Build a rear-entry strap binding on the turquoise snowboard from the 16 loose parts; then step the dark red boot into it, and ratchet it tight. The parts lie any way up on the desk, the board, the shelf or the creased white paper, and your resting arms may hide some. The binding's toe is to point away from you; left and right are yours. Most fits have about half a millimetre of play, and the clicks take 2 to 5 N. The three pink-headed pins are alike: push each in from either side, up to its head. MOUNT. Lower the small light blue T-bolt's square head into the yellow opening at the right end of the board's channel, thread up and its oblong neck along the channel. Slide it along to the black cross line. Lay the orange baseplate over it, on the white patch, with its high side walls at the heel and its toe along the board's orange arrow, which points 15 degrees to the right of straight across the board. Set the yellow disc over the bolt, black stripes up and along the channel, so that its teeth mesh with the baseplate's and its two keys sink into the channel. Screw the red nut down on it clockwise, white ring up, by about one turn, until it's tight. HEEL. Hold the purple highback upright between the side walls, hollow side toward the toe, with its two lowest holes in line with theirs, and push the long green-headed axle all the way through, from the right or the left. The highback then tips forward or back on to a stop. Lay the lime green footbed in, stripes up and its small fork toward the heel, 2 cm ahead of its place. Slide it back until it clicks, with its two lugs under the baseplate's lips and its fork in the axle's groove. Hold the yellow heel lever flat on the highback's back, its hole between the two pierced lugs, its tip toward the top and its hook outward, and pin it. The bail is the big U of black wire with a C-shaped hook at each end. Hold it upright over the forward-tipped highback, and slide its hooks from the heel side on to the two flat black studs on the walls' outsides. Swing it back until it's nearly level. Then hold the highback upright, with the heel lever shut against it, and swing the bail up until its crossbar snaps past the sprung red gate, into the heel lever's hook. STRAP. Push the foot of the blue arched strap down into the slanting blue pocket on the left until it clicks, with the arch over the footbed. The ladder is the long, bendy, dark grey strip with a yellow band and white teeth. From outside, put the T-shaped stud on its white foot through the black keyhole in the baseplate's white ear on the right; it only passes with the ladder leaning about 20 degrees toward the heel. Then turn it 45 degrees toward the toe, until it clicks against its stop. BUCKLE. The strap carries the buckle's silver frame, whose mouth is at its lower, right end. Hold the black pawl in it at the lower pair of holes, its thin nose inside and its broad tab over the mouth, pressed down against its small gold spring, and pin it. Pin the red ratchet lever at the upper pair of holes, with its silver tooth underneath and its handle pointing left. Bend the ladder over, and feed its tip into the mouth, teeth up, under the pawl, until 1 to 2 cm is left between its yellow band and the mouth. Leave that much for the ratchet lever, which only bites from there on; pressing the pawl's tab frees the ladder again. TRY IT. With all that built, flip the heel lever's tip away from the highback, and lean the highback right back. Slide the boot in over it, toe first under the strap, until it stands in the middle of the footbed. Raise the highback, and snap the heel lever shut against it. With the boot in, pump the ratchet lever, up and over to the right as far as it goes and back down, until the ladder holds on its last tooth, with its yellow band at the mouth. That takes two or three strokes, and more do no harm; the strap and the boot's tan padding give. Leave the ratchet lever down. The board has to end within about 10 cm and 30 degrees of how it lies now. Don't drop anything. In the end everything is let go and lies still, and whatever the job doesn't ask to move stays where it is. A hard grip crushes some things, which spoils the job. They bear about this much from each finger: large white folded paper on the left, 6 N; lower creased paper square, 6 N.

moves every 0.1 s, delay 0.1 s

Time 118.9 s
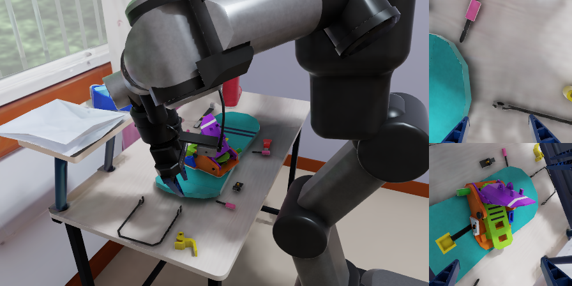C529 R510582518481572433434440454069e588515561 L478627416525596509484513402050e484526358

L495517451492522507500e509503488
L497511468494514503500
L497505485497507502500
L500502493
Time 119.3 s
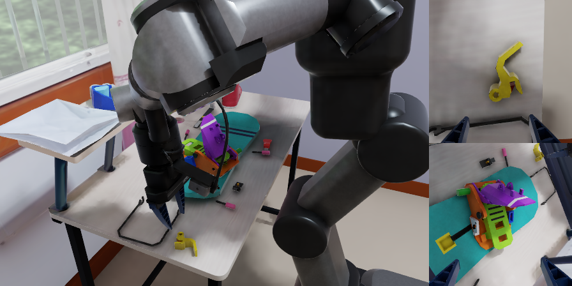C529 R510582518481572433434440454069e588515561 L475633399516598493455501411050e487526354

L501500498
L501500498
L500500498
L500500498
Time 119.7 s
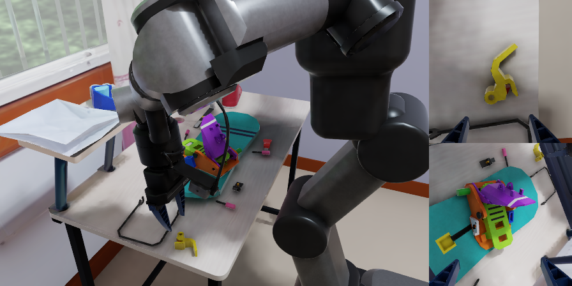C529 R510582518481572433434440454069e588515561 L475633399516598493455501411050e487526354

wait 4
L501511499
L502521498
L505528498
L505530498499500499500
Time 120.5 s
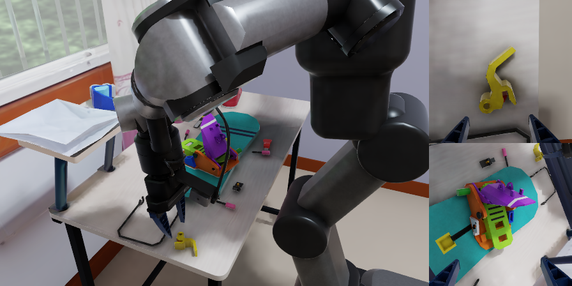C529 R510582518481572433434440454069e588515561 L475637398515599493455500411050e487528354

L505523498
L503514500
L501506501500500500460
L501502501500500500460
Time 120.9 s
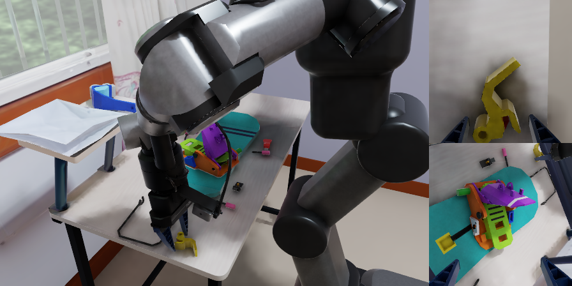C529 R510582518481572433434440454069e588515561 L477646397516598492455500411043e487534357

L500501501500500500465
L500501501500500500465
L500501501500500500465
hold
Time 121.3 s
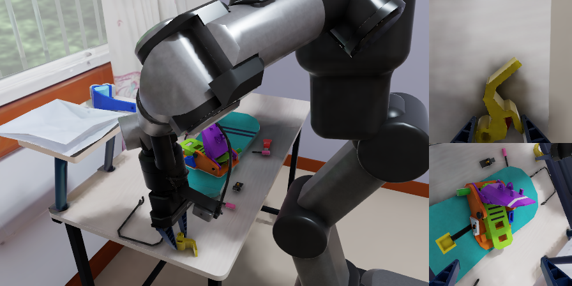C529 R510582518481572433434440454069e588515561 L477647397516598492455500411037e487534357

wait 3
R498499497499506495465 L500497501
R496498494498512489465 L500492501
R493497488498522481479 L500482509503494499490
R489496483497531474500 L500474518505488498490
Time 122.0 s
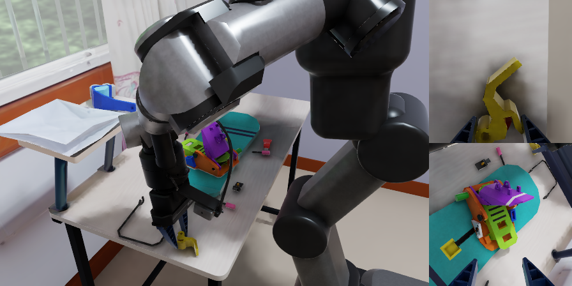C529 R510582517481572434425446462038e587515561 L477645397516598491455499411037e487534356

R489494481497532473500 L501469534508477495490
R493495487499518485500 L500480526506483496490
R493495487498518485500 L499479530508482496490
R494498491498517486500 L502485521505485497490
